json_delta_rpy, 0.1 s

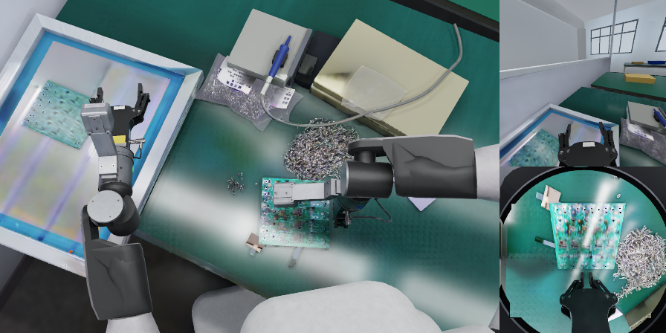R 284 -149 26, 0 1 -100, 96 -28 0, 12. L 577 230 174, 96 -12 -24, -13 -99 -2, 70. Camera 110 74 1070, 28 -6 -96, -21 -98 0

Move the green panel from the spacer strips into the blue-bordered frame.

{"right": {"position": {"x": -1.0, "y": 0.9, "z": -0.3}, "rotation": {"roll": 0.0, "pitch": 0.2, "yaw": 0.0}, "grip": 0.14}, "left": {"grip": 0.95}}
